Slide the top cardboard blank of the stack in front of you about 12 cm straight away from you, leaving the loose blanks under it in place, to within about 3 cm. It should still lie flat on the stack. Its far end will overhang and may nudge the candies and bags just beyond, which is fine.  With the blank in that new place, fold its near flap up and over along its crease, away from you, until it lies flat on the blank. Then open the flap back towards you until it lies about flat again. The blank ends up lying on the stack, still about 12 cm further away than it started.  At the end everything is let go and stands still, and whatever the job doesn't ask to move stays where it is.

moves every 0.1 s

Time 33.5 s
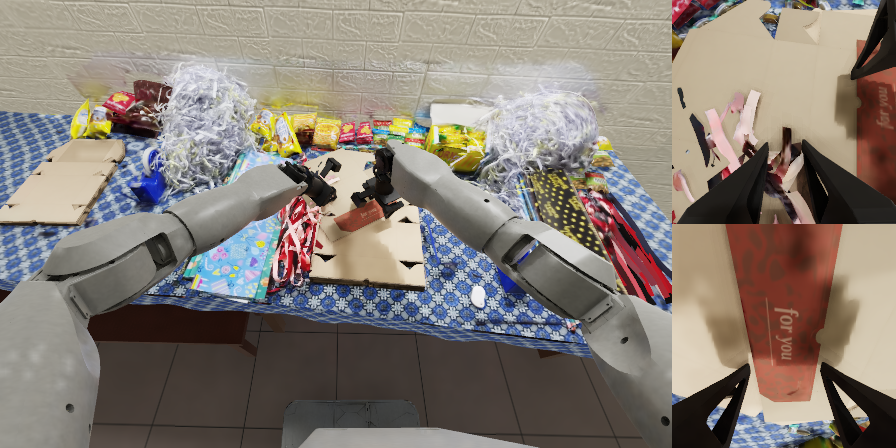C556 R535678385499600502452498588084e590611291 L496677398547579540565501424040e414599289 E500556

R500500500500500500492 L488520488496499504500
R500500500500500500492 L488520488496499503500
R500500500500500500492 L489520488496499503500
R500500499500500500492 L488520488496499503500
R500500499500500500492 L488520488496499503500
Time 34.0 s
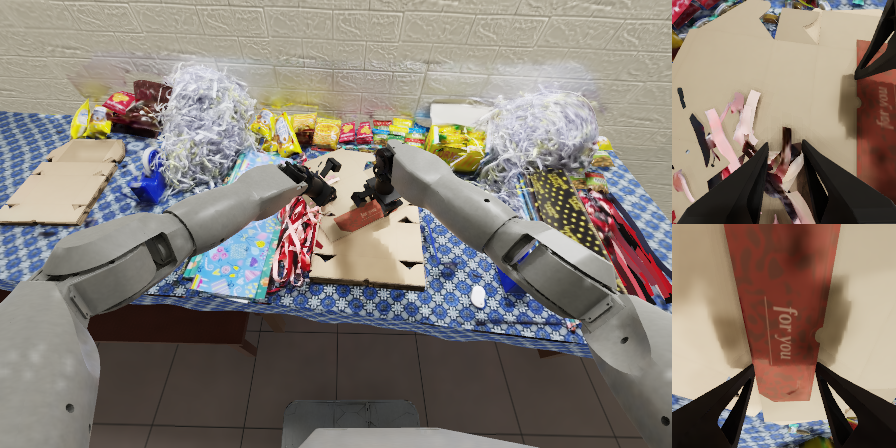C556 R535678385499600502452498588072e590611291 L496677398547579540565501424040e414599289 E500556

R500500499500500500492 L488520488496499503500
R499500499500500500495 L489520488496499503500
R499500499500500500495 L488520488496499503500
R499497499507500504506 L489520488496499503500
R499495499514500508500 L489520488496499503500
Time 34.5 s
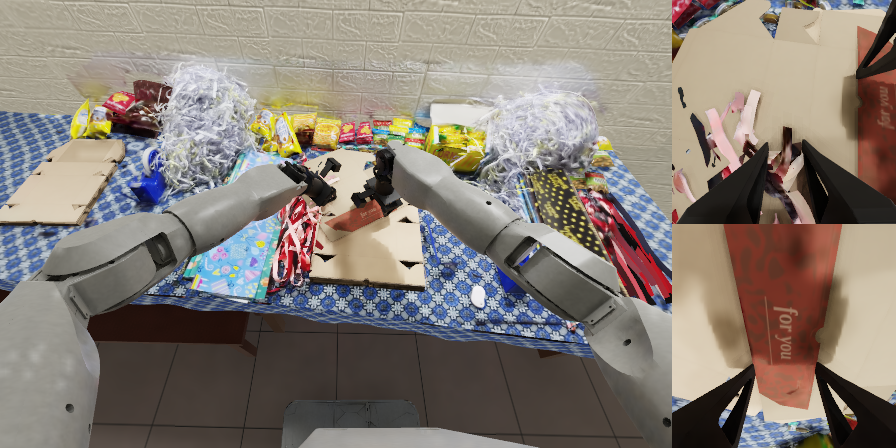C556 R535678385497600508452492587071e593612289 L496677398547579540565501424040e414599289 E500556

R497494498518499511500 L489520488496499503500
R501494497517500510500 L490520488496499503500
R503494497517500509500 L490520488496499503500
R503495496517500510500 L490520488496499503500
R504495496517500510500 L490520487496499503500
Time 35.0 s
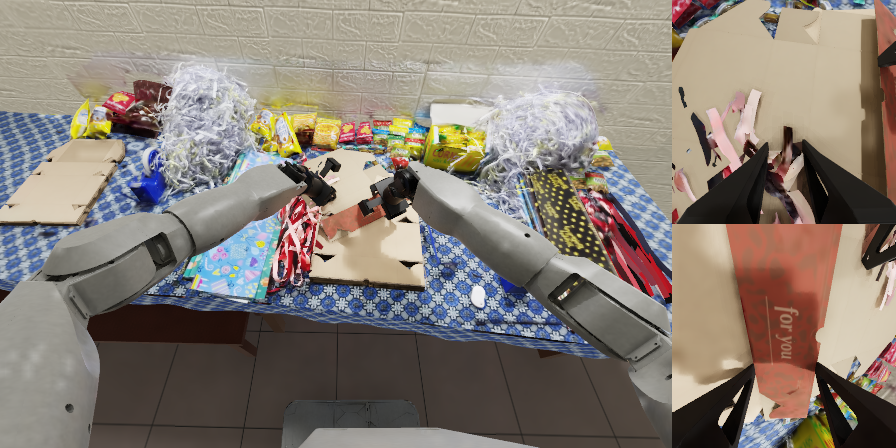C556 R535674384479591537456457579071e609618276 L495677398547579540565501424040e414599289 E500556

R504495495517501509500 L490520488496499503500
R504495495517501509500 L490520488496499503500
R504495495517501509500 L490520488496499503500
R503498496510500506514 L490520488496499503500
R502500497503500502507 L490520488496499503500
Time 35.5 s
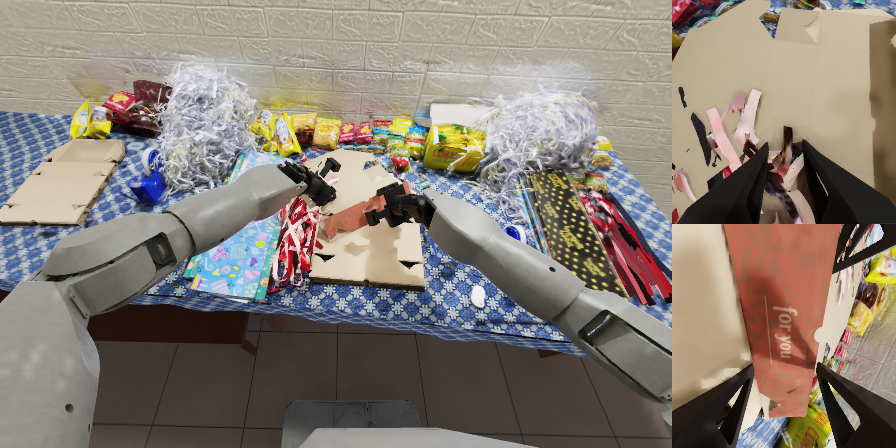C556 R536671383467574559465433565077e618623264 L495677398547579540565501424040e414599289 E500556

R502501498 L490520488496499503500
R502502499 L490520488496499503500
R502502499 L490520488496499503500
R502501499 L490520488496499503500
R503494497492500495511 L490520488496499503500
R503487496485500491511 L490520488496499503500
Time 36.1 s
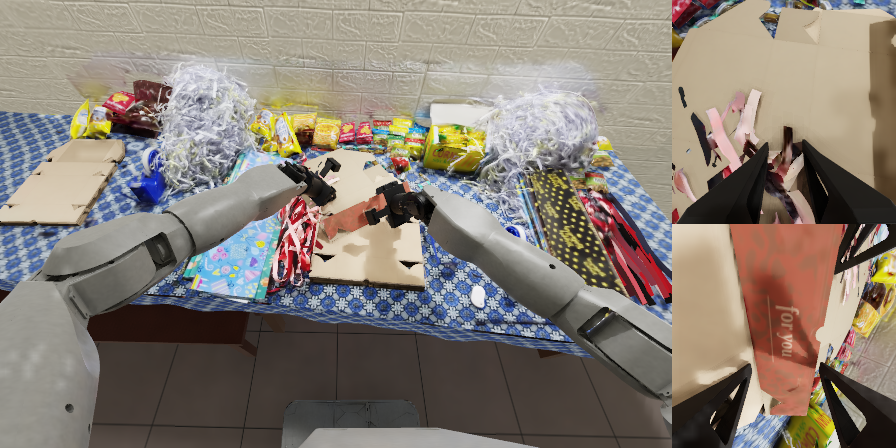C556 R537672382471580552461440570084e618622265 L495677398547579540565501424040e414599289 E500556

R500489498489500494509 L490520488496499503500
R497488507 L490520488496499503500
R498493504 L490520488496499503500
R499497501 L490520488496499503500
R499495502 L490520488496499503500
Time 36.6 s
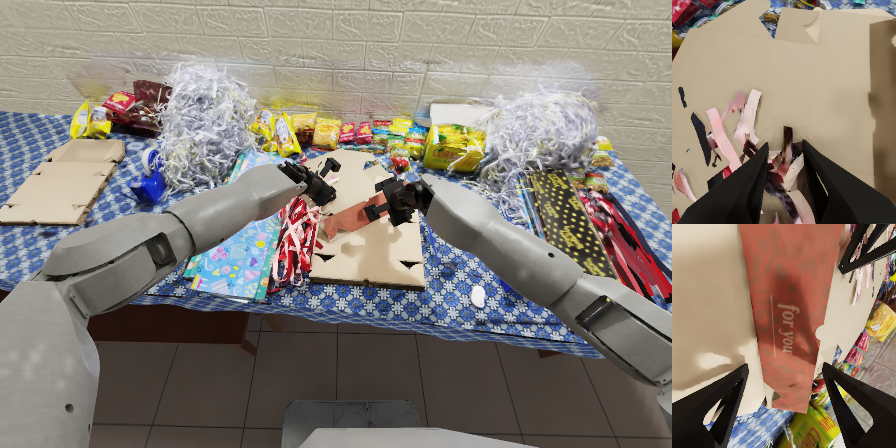C556 R537670382474584547459446574089e616619270 L495677398547579540565501424040e414599289 E500556

R499495503 L490520488496499503500
R499496502 L490520488496499503500
R499497502 L490520488496499503500
R499498501 L490520488496499503500
R500498500 L490520488496499503500
L490520488496499503500
L490520488496499503500
L490520488496499503500
L490520488496499503500
R498499504493500496500 L490520488496499503500
R496500508487500492500 L490520488496499503500
R493499514484500490500 L490520488496499503500
R491501513484500491500 L490520488496499503500
R494505506483499491500 L490520488496499503500
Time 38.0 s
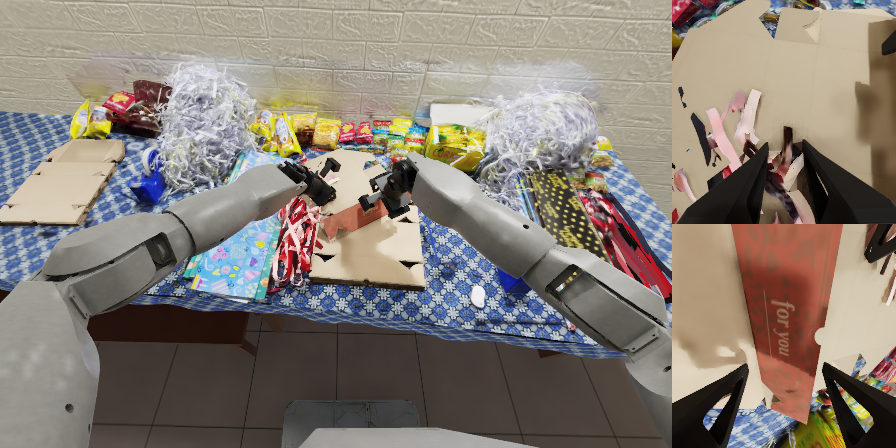C556 R536672384487596525455472584089e606615281 L495677398547579540565501424040e414599289 E500556

R497505500483499491500 L490520488496499503500
R502502492483499491500 L490520488496499503500
R505496489483500491500 L490520488496499503500
R506488487489500494500 L490520488496499503500
R507481489496500497500 L490520487496499503500
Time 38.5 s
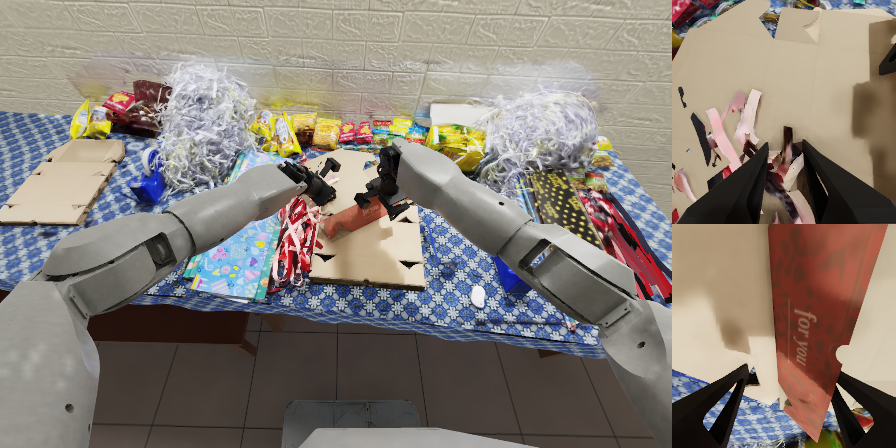C556 R537672379500600500452500588089e598610289 L495677398547579540565501424040e414599289 E500556

R507479484 L490520487496499503500
R516482481 L490520488496499503500
R520487475e538490490 L490520488496499503500
R521492471e540488488 L490520488496499503500
R523497471499500498500 L490520488496499503500
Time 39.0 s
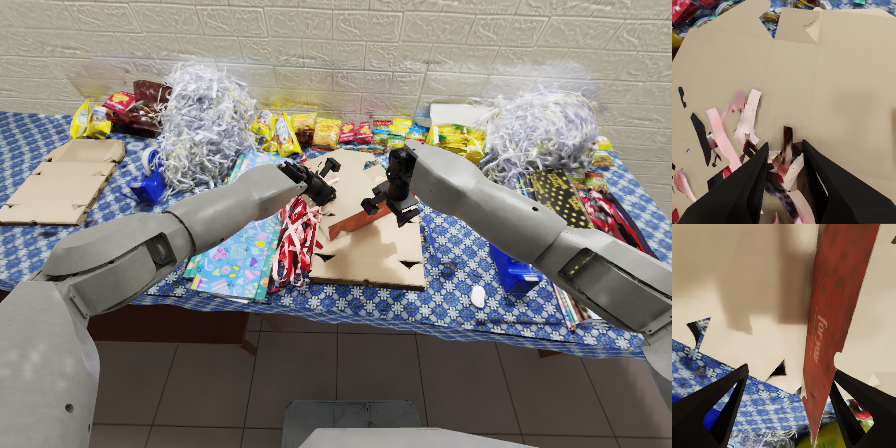C556 R542665367500600499452501587089e611608285 L495677398547579540565501424040e414599289 E500556

R522498475499500498500 L490520488496499503500
R518508474 L490520488496499503500
R515515474497500498500e521494490 L490520488496499503500
R510512483497500498500e514491497 L490520488496499503500
R509510491 L490520488496499503500
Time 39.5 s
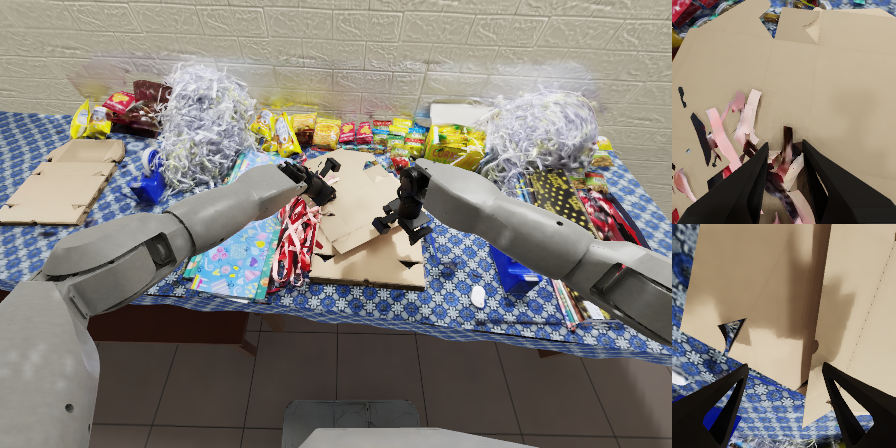C556 R549671356503600494452506587089e621606280 L495677398547579540565501424040e414599289 E500556

R506505500 L490520488496499503500
R505509496 L490520488496499503500
R504512493e506496498 L490520488496499503500
R504512494e505494500 L490520488496499503500
R504508497 L490520488496499503500
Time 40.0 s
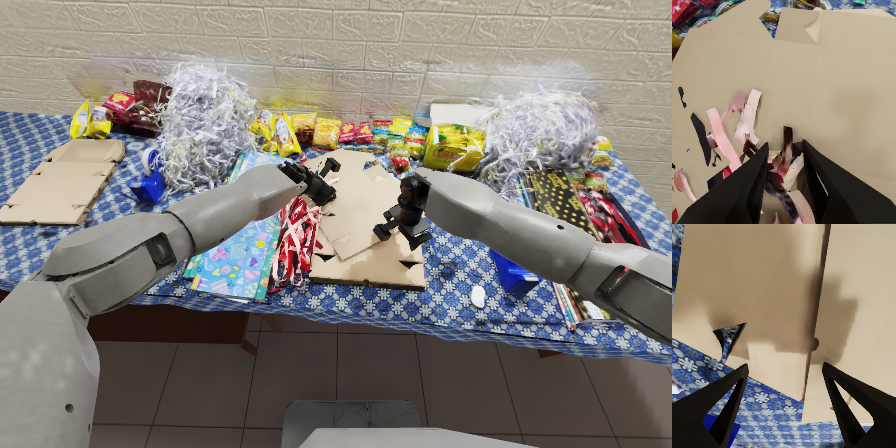C556 R550676354503600495451506587089e622606279 L495677398547579540565501424040e414599289 E500556

R503501502 L490520488496499503500
R503503502 L490520488496499503500
R502506501 L490520488496499503500
R502505500 L490520488496499503500
R501504499e502494503 L490520488496499503500
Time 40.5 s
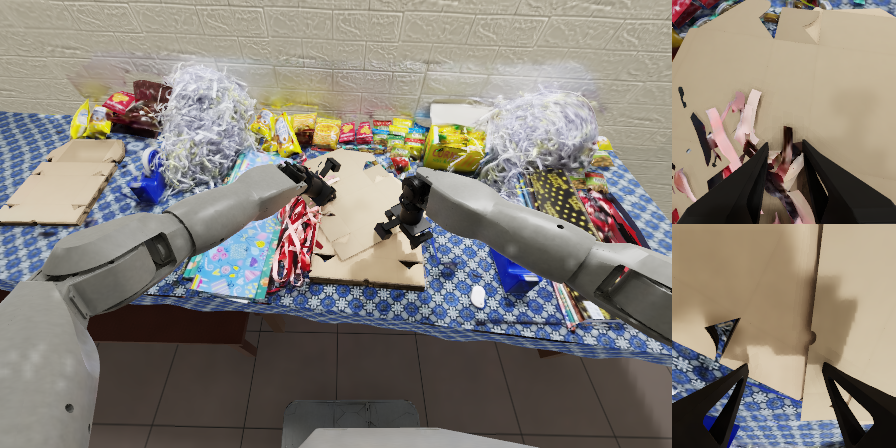C556 R550677355503600496452505588089e622606279 L495677398547579540565501424040e414599289 E500556

R501504499e503493503 L490520488496499503500
R502501500 L490520488496499503500
L490520488496499503500
L490520488496499503500
L490520488496499503500
L490520488496499503500
L490520488496499503500
L490520488496499503500
L490520488496499503500
R501493500 L494514491496499503500
R500487500 L498508495496499503500
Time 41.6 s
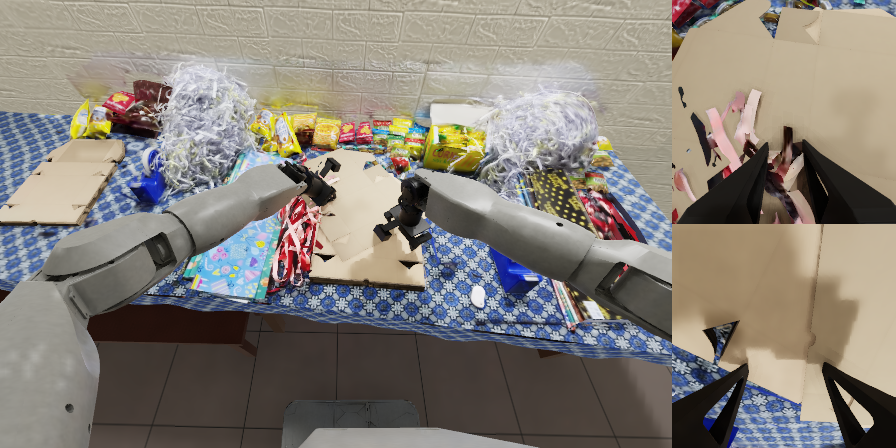C556 R551677355503600496452505587089e623604280 L495677398546579540565501424040e414599289 E500556

R501477500 L501501497496499503500
R500469501 L502494500497499503500
R503461501 L500478500
R507458499 L499462500
R511460496e521473501 L495450498
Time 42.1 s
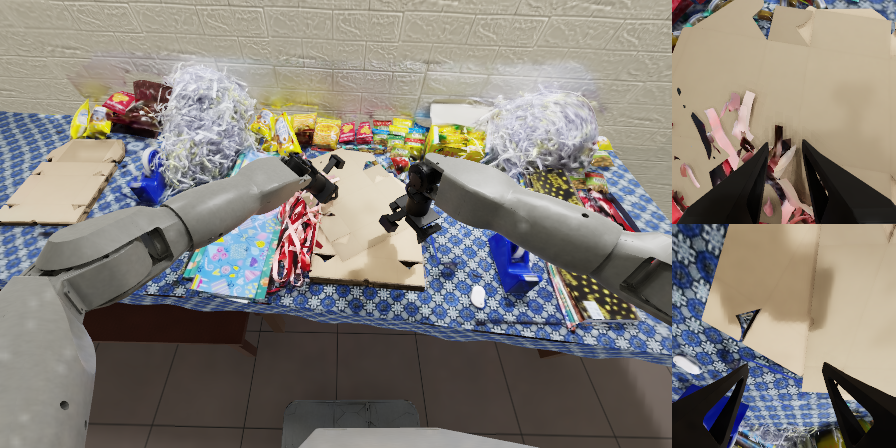C556 R552663353503600495451506587089e628599280 L497670395543583536564499424040e413596290 E500556

R514464495e522472500 L484445501
R513473499 L481462500
R509482502 L485480499
R504493499 L491491498
R502497496e506488501 L494496495
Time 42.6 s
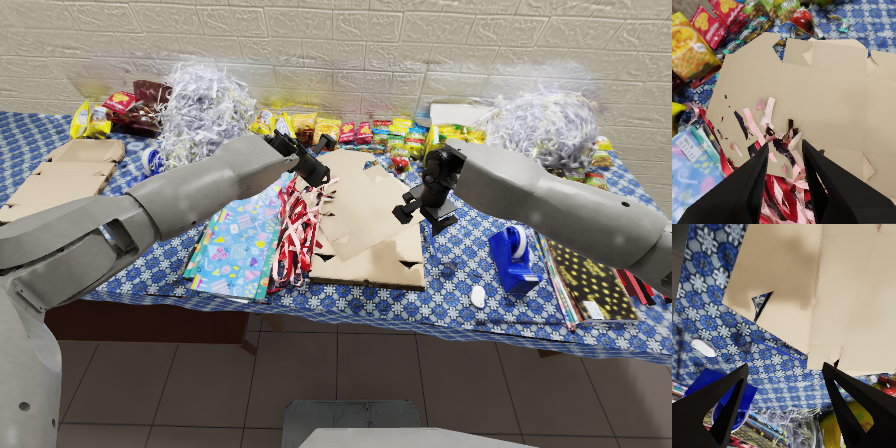C556 R558655352503600496452505588089e634591280 L491655396543582538566501424040e405589289 E500556

R500496496e506486503 L496494496
R501492500 L495494497
R502488504 L492493499e492487501
R502492502 L493493500e493485502
R500496500e503491502 L495492502
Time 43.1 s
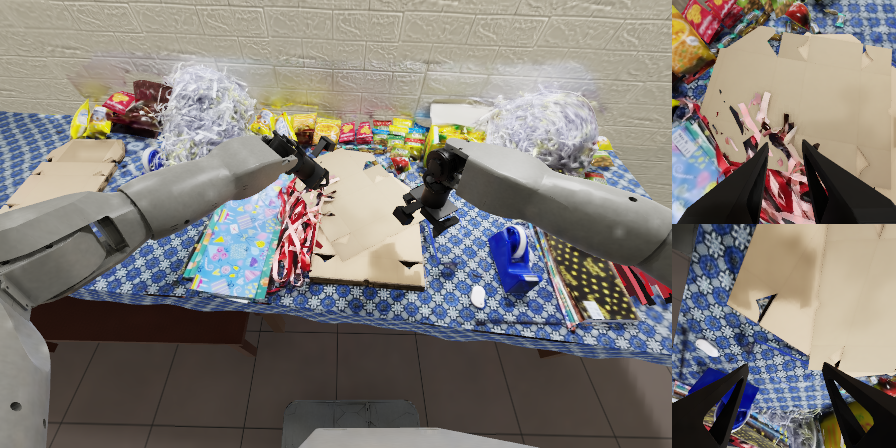C556 R559654351503600496452505587089e636588280 L490655394543583536565500424040e403586289 E500556

R499497500e502492502 L497493503
R499495502 L498497501
R498493503 L498499500
R498496501 L498499500
R499497500
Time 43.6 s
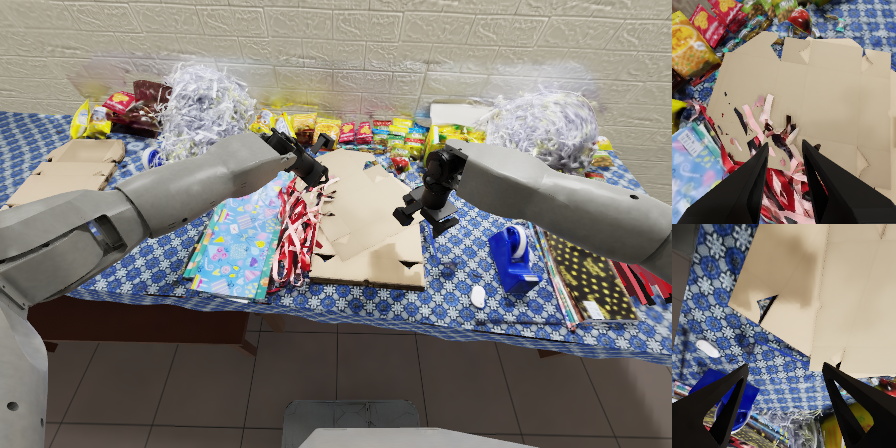C556 R558654351503600495451505587089e636587281 L489654395543582537565500424040e403586289 E500556

R499498500
R499498500
hold
hold
hold
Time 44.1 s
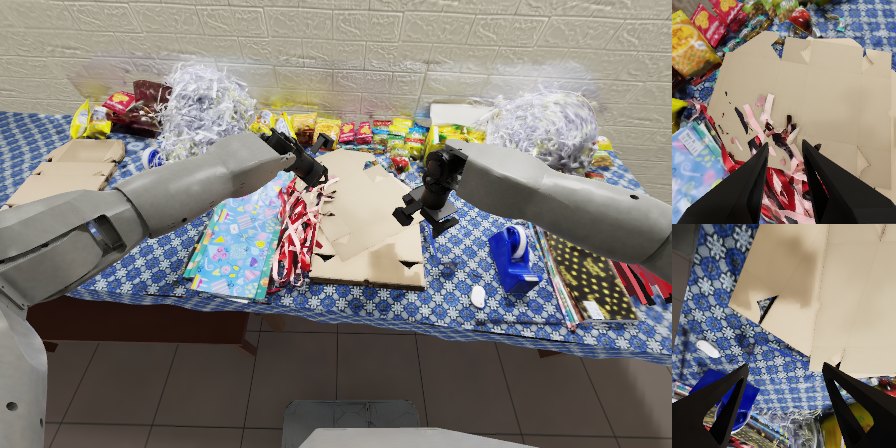C556 R558653351503600495451505587089e636587281 L489654395543582537566500425040e403586289 E500556

hold
hold
hold
hold
hold
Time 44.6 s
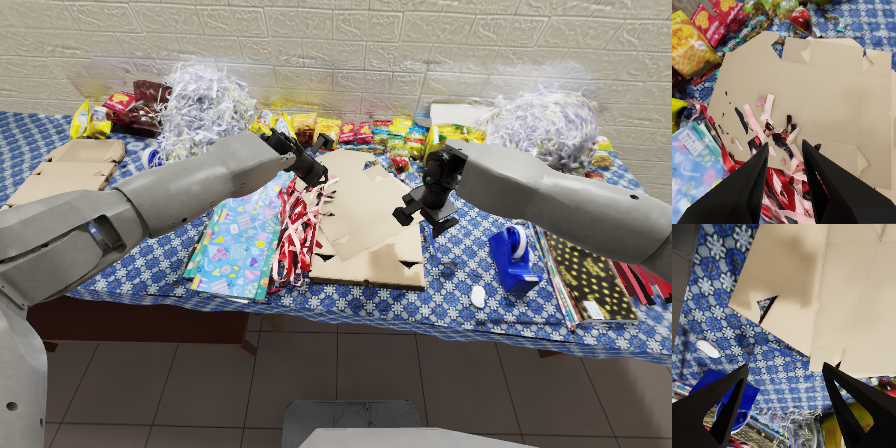C556 R558653351503600496452505587089e636587281 L489654395543582537566500425040e403586289 E500556

hold
hold
hold
hold
hold
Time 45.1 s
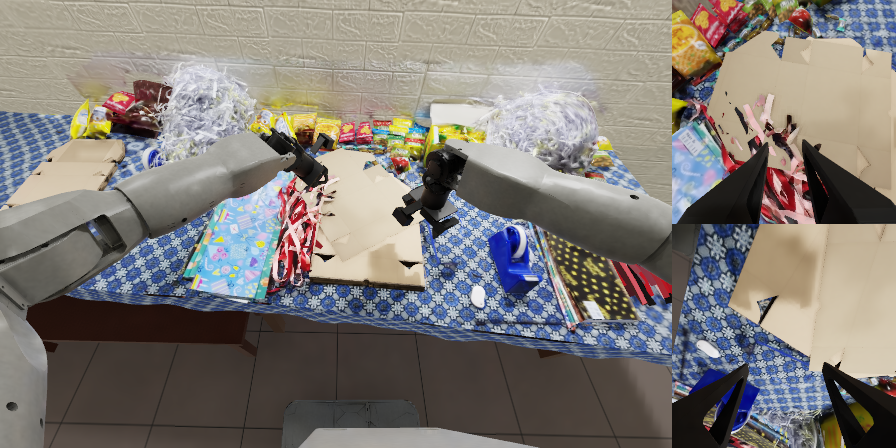C556 R558653351503600496452505587089e636587281 L489654395543582537566500425040e403586289 E500556

done
